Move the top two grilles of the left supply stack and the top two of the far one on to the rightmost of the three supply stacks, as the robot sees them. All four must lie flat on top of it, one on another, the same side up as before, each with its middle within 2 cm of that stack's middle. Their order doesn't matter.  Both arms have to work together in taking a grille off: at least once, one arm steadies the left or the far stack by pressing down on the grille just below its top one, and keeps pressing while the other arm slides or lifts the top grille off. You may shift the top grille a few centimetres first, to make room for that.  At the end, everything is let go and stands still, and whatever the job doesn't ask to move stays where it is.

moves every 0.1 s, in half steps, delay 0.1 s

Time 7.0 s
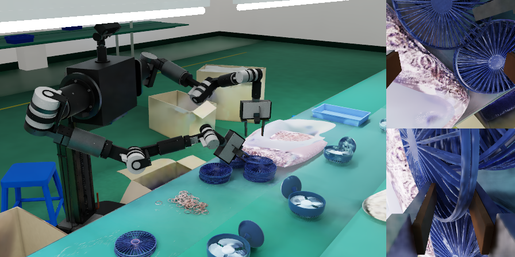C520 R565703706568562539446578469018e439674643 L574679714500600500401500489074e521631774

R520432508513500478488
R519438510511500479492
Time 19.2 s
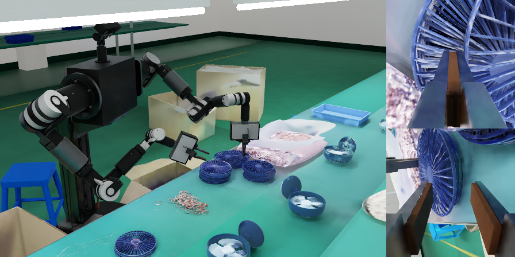C520 R520706715586546523455589488028e406705637 L564710725500600500400500496000e519662791

R518506538
R508504516e520488501
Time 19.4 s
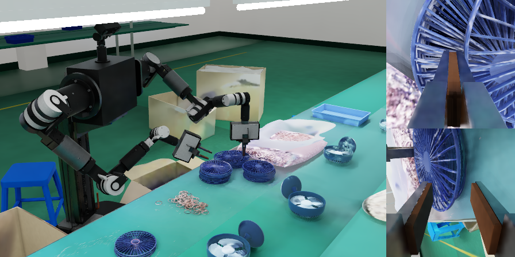C520 R521707719585547523455588488028e408703640 L564710725500600500400500496000e519662791

Re514494491
hold
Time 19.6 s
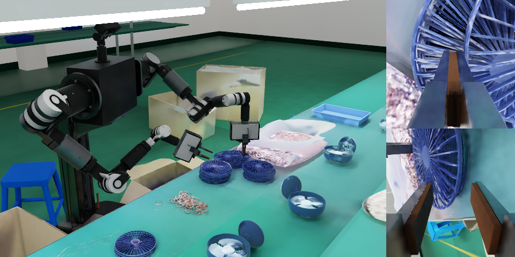C520 R522707720586547523455589488028e410702640 L564710725500600500400500496000e519662791

hold
hold
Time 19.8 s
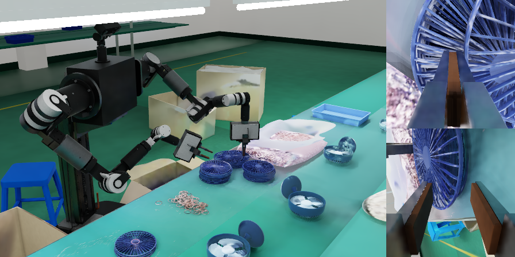C520 R522707720586547523455589488028e410702640 L564710725500600500400500496000e519662791

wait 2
R510506498 L506490500
R518512496 L513480500
R529518498 L511460500
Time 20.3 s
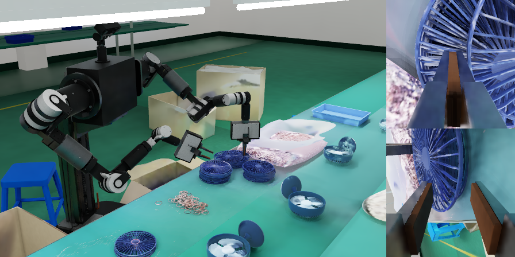C520 R524708720586546523455589488028e411702640 L565708726500600500400500496000e520660791

R541524502e531482493 L506442500
R534518505e531482493 L505438507500502500514
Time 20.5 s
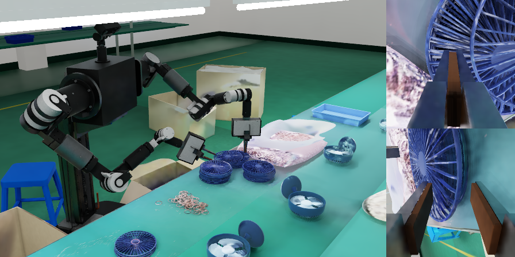C520 R528711720585547523455588488028e414700639 L566702726500600500400500496000e521657790

R523510504 L504440516500500500510
R510504503500500500494 L504444528500500500526
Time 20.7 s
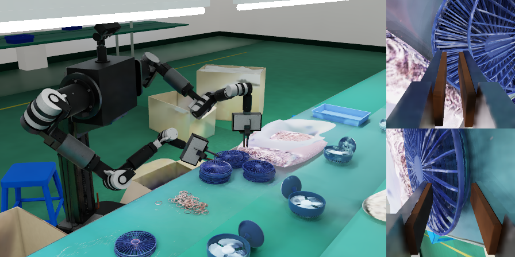C520 R530712720586546523455589488028e416699639 L566697727500600501400500496009e522655790

R503500501500500500494 L503448537500500500524
R502486499500500500489 L501452544499500498534
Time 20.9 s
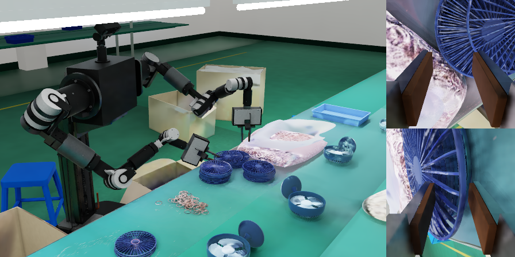C520 R531712721586546523455589488023e417699639 L566689732500600501400500496034e524653793

R502474499500500500491 L500454547499500498527
R508448504500500500483 L501468533500500500518
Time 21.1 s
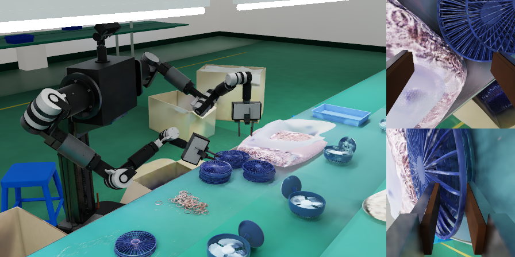C520 R531710721585547523455588488016e417698639 L566685736500600501400500496058e525652795

R512426504500500500484e544466497 L502478523498500501512
R522418507500500500490e552456498 L500488511e497506497
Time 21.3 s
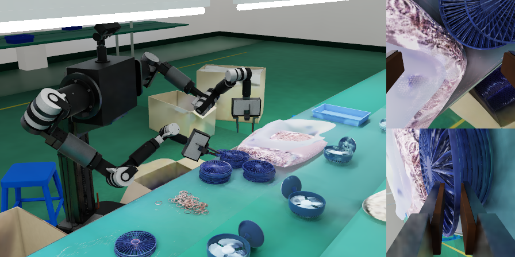C520 R532701721585547523455588488008e422694640 L566682740500600500400500496073e525652797

R529418509499500498493 Le494506489
R515434501
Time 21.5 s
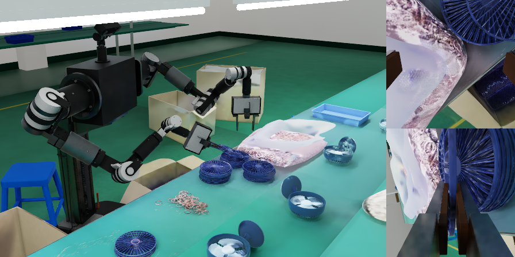C520 R535693722585547523455588488003e426690640 L566681740500600500400500496073e525652797

R500450494
R485474471502500495500e509504461
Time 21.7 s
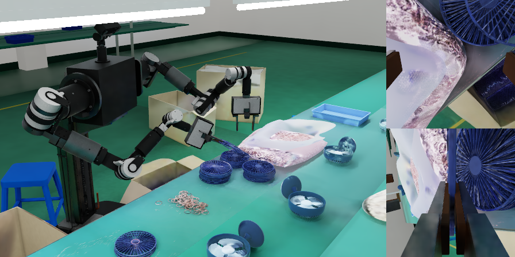C520 R535687721586547522455588488003e428689639 L566681740500600500400500496073e525653796

R474492452504500492500e495522434
R462506424500500489497
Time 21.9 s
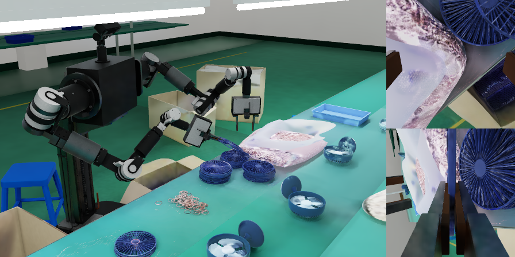C520 R533686718587544523457590489003e428690635 L566681740500600500400500496073e525653796

R451514407502500487497
R449518401504500488497
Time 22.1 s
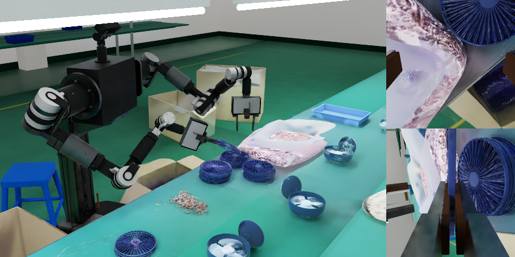C520 R527687706589538524463592490003e423696623 L566681740500600500400500496073e525653796

R449518399504500488497
R451516407504500488497 Le494506489
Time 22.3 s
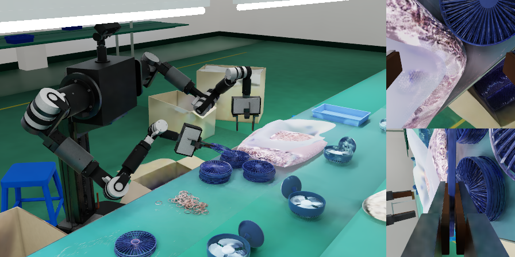C520 R523688698591535525467594491003e418700615 L566681740500600500400500496073e525653796

R457516416502502489497 Le494506489
R471512443502502493497e441526455
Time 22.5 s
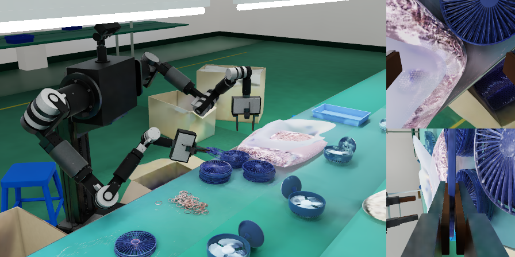C520 R517689686593528525473596493003e409705604 L566681740500600500400500497073e524653795

R481510466e460518478
R489506483
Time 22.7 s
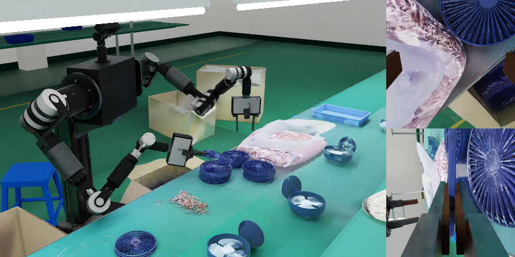C520 R514690683593528525473596493003e404707601 L566681740500600500400500497073e524653795

R498502494
hold
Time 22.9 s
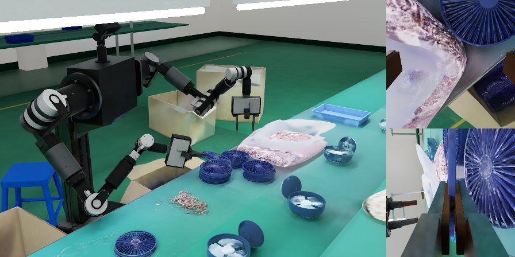C520 R514690682593528525473596493003e403708600 L566681740500600500400500496073e524653795

hold
hold
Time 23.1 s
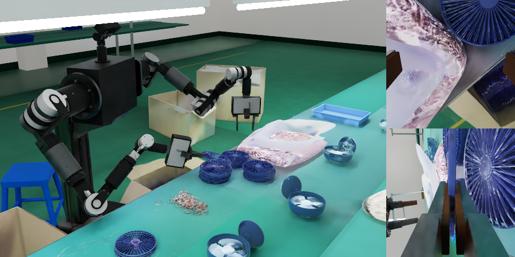C520 R514690682593528525473596493003e403708600 L566681740500600500400500496073e524653795

R500516500
R500532500
R497538499498500507514
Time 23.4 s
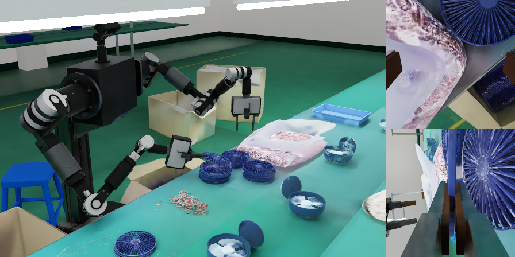C520 R514694682593527525473596493003e402708600 L566681740500600500400500496073e524653795

R496538499495500515506
R496528499495500517504
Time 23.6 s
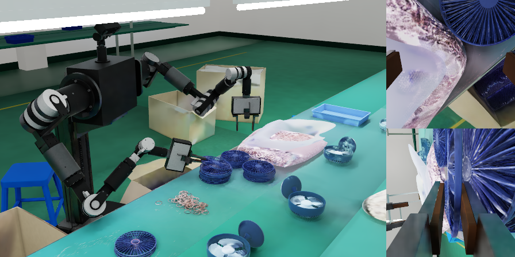C520 R514698682591533524468594491010e402708600 L566681740500600500400500496073e524653795

R496520499495500517500
R489510498496500508500
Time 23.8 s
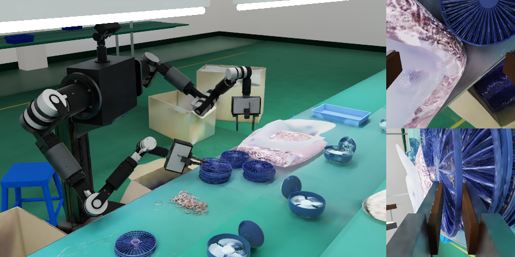C520 R513701681589540523461592490014e404707600 L566681740500600500400500496073e524653795

R479500495e477510502
R469500490e468516499
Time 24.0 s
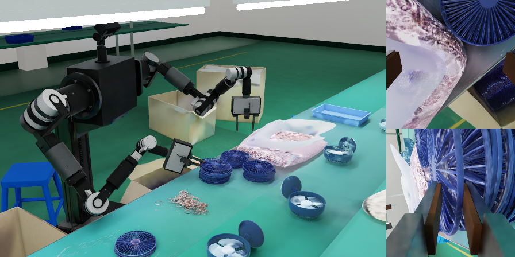C520 R511701681589540523462592489014e402708600 L566681740500600500400500496073e524653795

R462498490
R465480491501500502512
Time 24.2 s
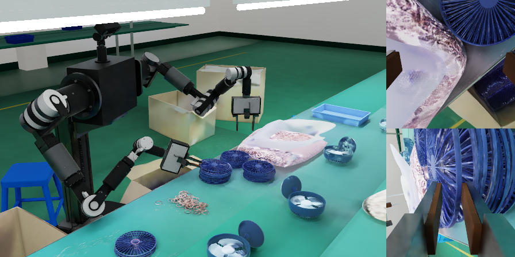C520 R507701680589540523461592489014e400709600 L566681740500600500400500496073e524653795

R471466491500500500512
R472452493501500497520
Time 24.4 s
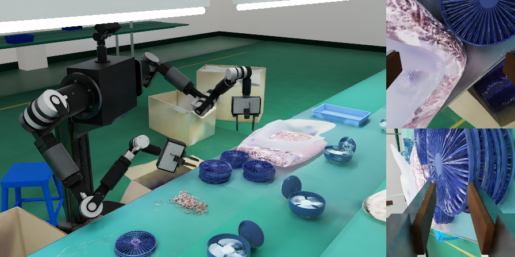C520 R503697679589540523461592489026e399709600 L566681740500600500400500496073e524653795

R469442492500500500517e502502516
R479456495500500500511e499504520
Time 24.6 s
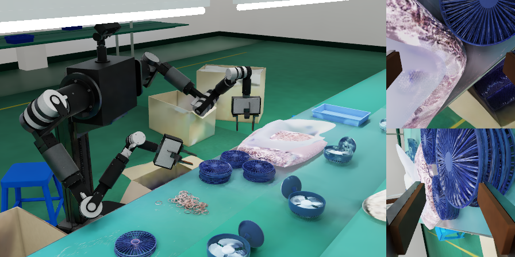C520 R500691678588541523461591489043e399709601 L566681740500600500400500496073e524653795

R487472498502500499507
R493486498
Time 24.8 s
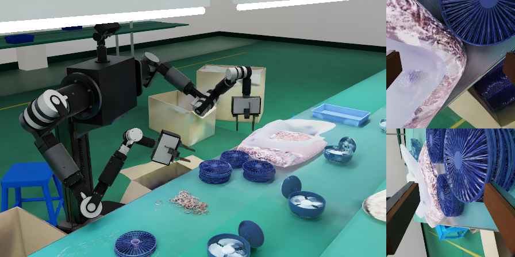C520 R498688678589540523461592490049e399710602 L566681740500600500400500496073e524653795

hold
hold
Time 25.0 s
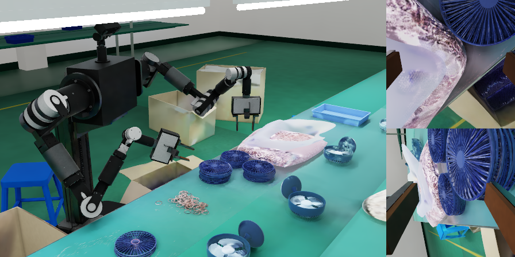C520 R498687678589540523461592490049e400709602 L566681740500600500400500496073e524653795

hold
hold
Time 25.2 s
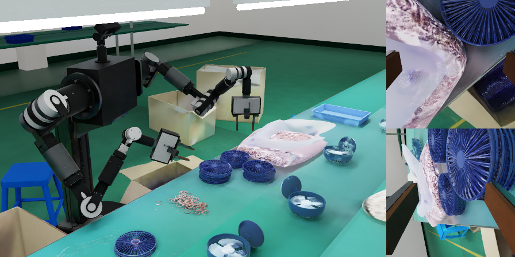C520 R498687678589540523461592490049e400709602 L566681740500600500400500496073e524653795

hold
hold
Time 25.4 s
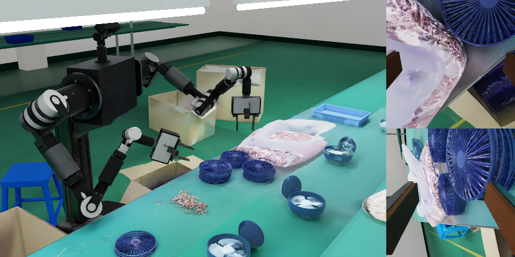C520 R498687678589540523461592490049e400709602 L566681740500600500400500496073e524653795

hold
hold
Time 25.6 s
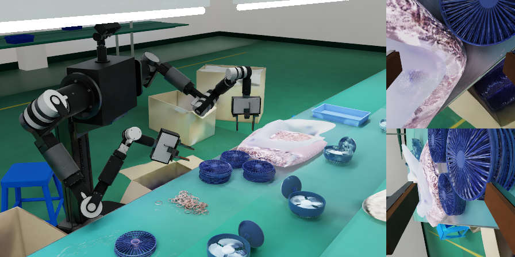C520 R498687678589540523461592490049e400709602 L566681740500600500400500496073e524653795

hold
hold
